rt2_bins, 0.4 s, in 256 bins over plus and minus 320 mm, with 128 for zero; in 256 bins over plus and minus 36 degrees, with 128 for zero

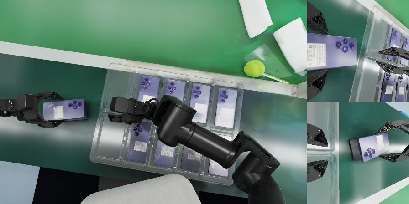R 332 161 48, 7 70 -71, 99 -10 0, 29. L 323 346 55, 10 -63 -77, -99 -16 0, 76. Camera 216 -13 1011, 16 1 -99, 6 -100 0

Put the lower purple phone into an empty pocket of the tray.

0 135 118 130 144 142 114 173 128 128 128 128 128 128 88
